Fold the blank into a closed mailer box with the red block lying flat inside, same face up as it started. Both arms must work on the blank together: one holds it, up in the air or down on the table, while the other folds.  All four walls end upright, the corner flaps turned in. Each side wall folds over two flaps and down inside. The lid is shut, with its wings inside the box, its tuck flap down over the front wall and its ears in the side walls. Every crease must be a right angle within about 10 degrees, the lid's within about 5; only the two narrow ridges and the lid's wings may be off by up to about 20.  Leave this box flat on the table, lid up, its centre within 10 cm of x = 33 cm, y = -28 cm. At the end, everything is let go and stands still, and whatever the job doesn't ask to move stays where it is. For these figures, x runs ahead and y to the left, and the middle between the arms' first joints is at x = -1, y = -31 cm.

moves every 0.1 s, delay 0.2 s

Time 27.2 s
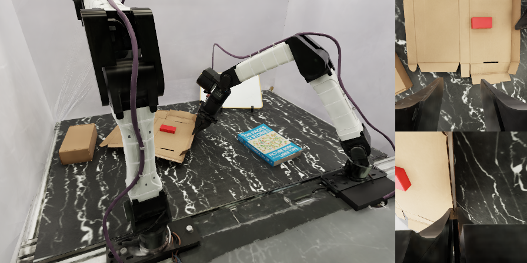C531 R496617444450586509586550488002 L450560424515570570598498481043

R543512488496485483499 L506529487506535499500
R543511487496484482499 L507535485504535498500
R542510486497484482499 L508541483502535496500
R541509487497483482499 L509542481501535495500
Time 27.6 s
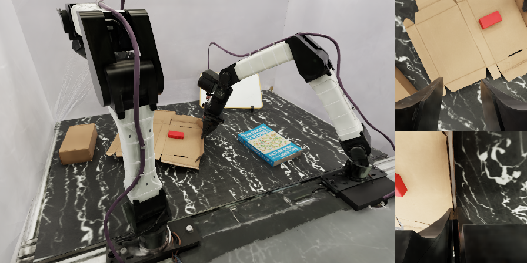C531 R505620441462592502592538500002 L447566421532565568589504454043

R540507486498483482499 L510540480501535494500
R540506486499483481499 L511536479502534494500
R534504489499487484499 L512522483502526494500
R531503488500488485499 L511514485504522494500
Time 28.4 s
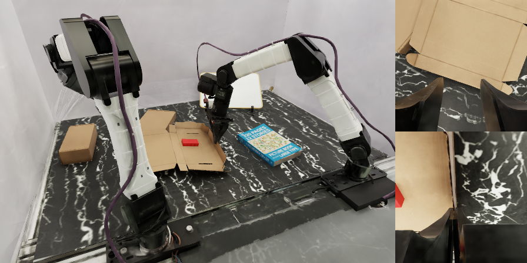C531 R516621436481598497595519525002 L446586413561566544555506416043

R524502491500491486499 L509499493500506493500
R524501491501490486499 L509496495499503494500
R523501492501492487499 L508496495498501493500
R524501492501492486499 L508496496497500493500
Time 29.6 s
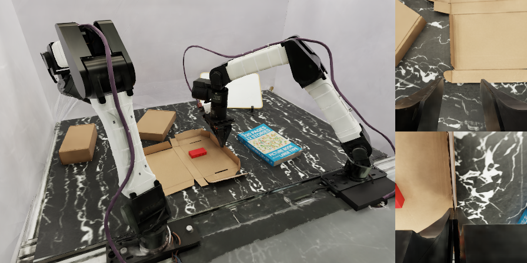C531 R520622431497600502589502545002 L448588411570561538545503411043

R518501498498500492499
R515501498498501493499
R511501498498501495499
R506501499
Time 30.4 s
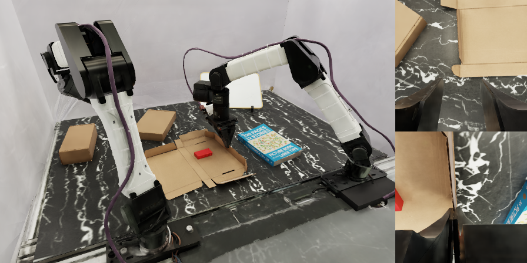C531 R525622430505600500589495546002 L448588411570561538545503411043

R498500501
R498500501
R498500501
R498500501
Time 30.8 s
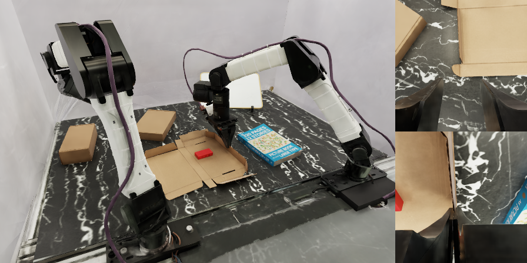C531 R526622430506600500589495546002 L448588411570561538546503411043

R498500501
R498500501
R498500501
R498500501500500502529
R498500501500500502529
R498500501501500502525
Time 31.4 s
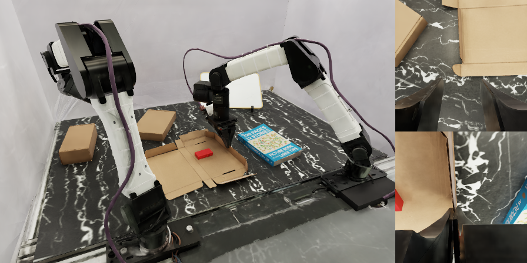C531 R526622430506600500589495546003 L448588411569561538546504411043

R498500500
R498500500
hold
hold
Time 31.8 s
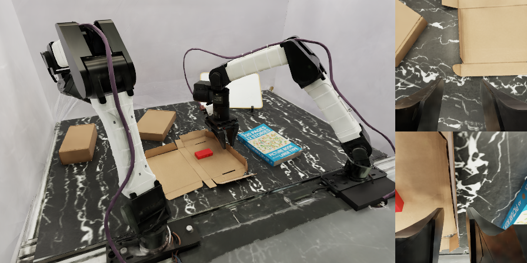C531 R525622431505600500589495546029 L448588411569561538546504411043

R500484499
R499467499
R499457499
R497458500502493505540 L498511500
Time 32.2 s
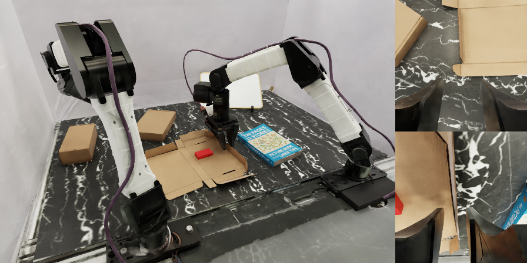C531 R525623430506600500589495546029 L448588411569561538546504411043

R498467498503487509540 L495521502499499499500
R500475496503481512540 L493529503
R498481496504477514521 L490533505499499500500
R492485499505475517517 L489538507498498499500
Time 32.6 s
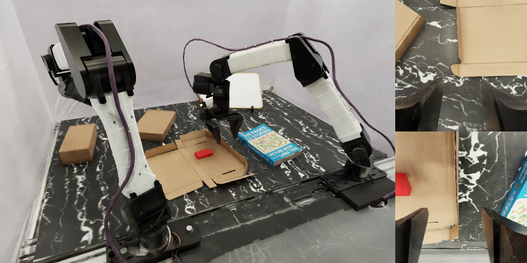C531 R525615431502600501587498550069 L448590410569561538546503411043

R487486501506474519507 L489541507498498499500
R485486502506474520500 L489542507497498499500
R484485502506474520500 L488541507
R483485502506474521500 L488540507498498499500
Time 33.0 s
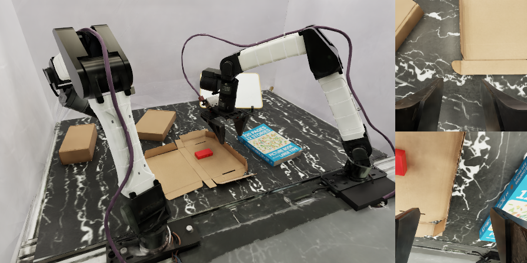C531 R527613429491600502575505566088 L446599411569561539548502412043

R483485502506476519500 L489538506
R484486502505480517500 L492532504
R484485503506480517500 L494522503
R485485503506478518500 L497515502
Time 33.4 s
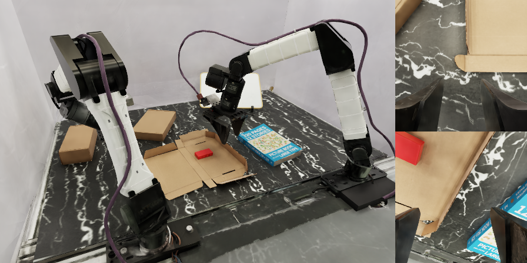C531 R526612428477597501557513581088 L443608412569561540549501413043

R487484503506476520500 L498511501
R485483503506475521500 L499511500
R484482503506474522500 L500511499497500499500
R482482502507473522500 L500511499497500498500
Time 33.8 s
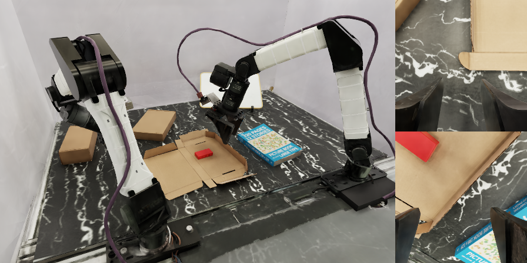C531 R525611428466594498540517590088 L442610413568561541549503413043

R482482501507473523500 L500510499497500499500
R483481500507473523500 L500507499
R483481500506473523500 L500502499
R482480500506473523500
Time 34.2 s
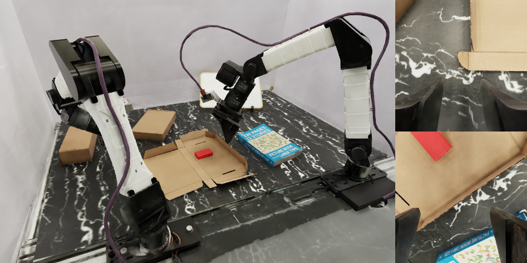C531 R524610428453588491517518597088 L442612413569561540550500413043

R482480499507472523500
R484480497507472523500
R485479497507472523500
R485478497506472524500
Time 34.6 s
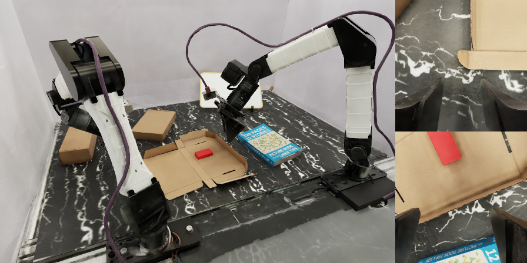C531 R522609428443581482493516598088 L442613413569561539550500413043

R485479497506472524500
R486480495506472524500
R488483494504478519500
R490486494503484514500
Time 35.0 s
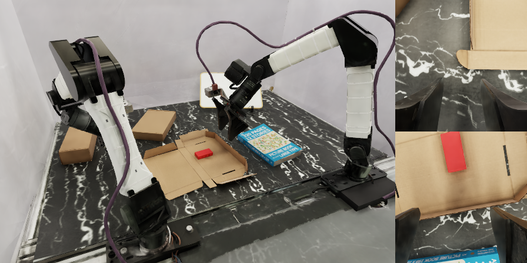C531 R520607428436572472469510594088 L442613413569561539550500413043

R492489495501490509500
R493491496501494507500
R494492497500496506500
R494492497500496505500
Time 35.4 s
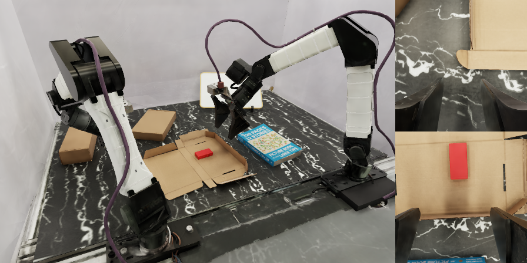C531 R519605427434566465456503590088 L442613413569561539550500413043

R495493498500497505500
R496494499500498503500
R497495500
R498497501
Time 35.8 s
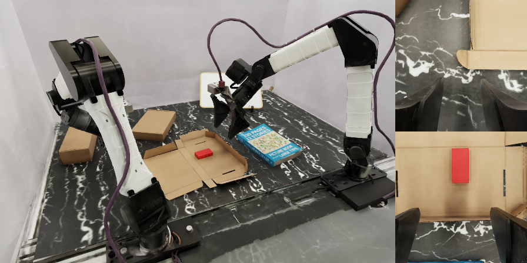C531 R518604426433564463453502588088 L442613413569561539550500413043

R499497501
R499497502
R499498502
R499498502
R499498502
R499498502
R499498502
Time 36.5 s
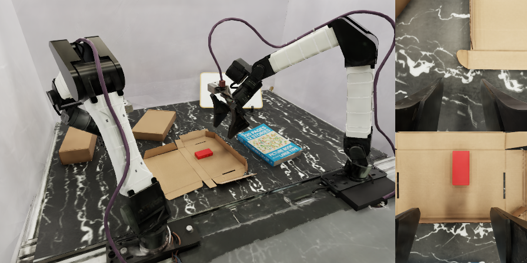C531 R518603426432563462453502588088 L442613413568561539550500413043

R499498502
R499499501
hold
hold
hold
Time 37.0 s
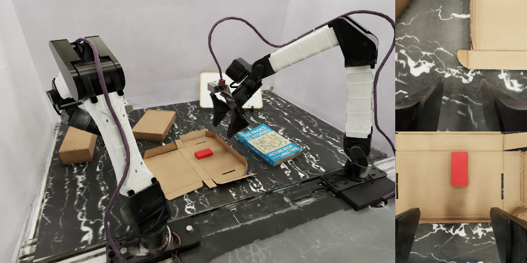C531 R518603426432563462453502588088 L442613413568561539550500413043

R495509497499500501500 L510504506501501501500
R490517494498500503500 L521507512502503503500
R486526491497500503500 L522515514503502503500
R487537486495500502500 L519519516503502503500
R491544483493499499500 L508519514503500503500
R494544482494499499500 L501517512503499502500
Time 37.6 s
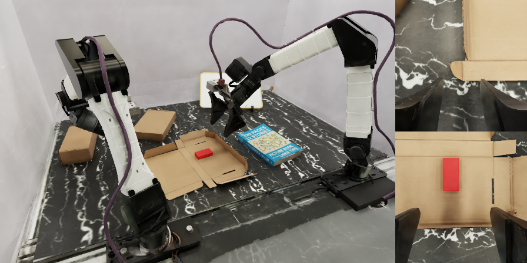C531 R515603428428560465454497589088 L448615413569562537548500412043

R495539485495499499500 L500515511503499501500
R497535487496499499500 L502514509
R498531487496499498500 L503514507
R501529486496499498500 L504511506
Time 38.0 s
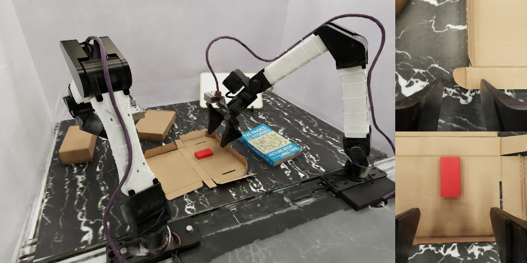C531 R512612427428559464454498589088 L449619415567563539548503413043

R503527486495499497500 L504510505
R504525486495499497500 L505509504
R504525486495499496500 L506508502499501498478
R505526486495498496500 L506507501499501498478
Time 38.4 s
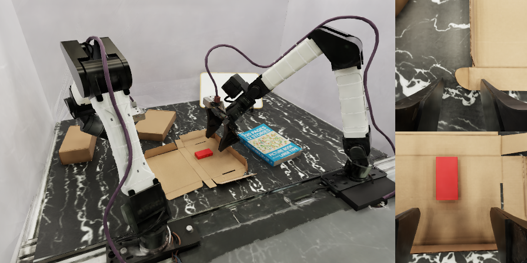C531 R511616427427558464454497589088 L448620416566563540549505413043

R506525485495498496500 L506506501500501498484
R507524485495498496500 L506506500500501498478
R507521485495498496500 L506505500500501498479
R506519485495498496500 L505504501500501499488
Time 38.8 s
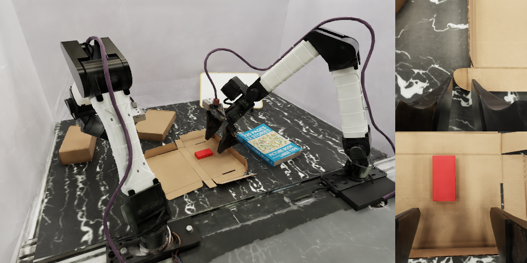C531 R511618427427558464454497589088 L449621415566563540549504413017

R506518485495498496500 L505503501
R507518485495498496500 L505502501
R507516486495499496500 L505502501
R505510489497499497500 L504501502
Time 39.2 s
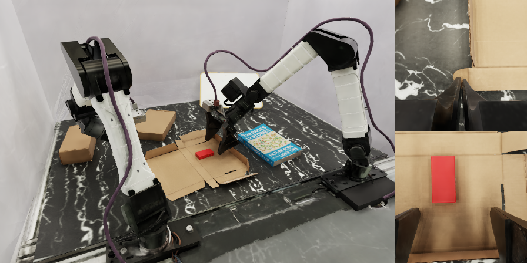C531 R511620427427558464454498589088 L450621414567563539549503413000

R501503495 L503500503
R501502497 L502499505
R501502498 L502499505
R502502499 L502499505
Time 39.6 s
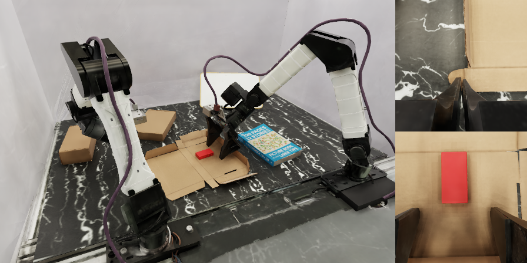C531 R512623424429558461453501588088 L450622414567563539549501413000

R502502500 L502499505
R502502500 L501499504
R502502500 L500499502
R502502499 L500499502
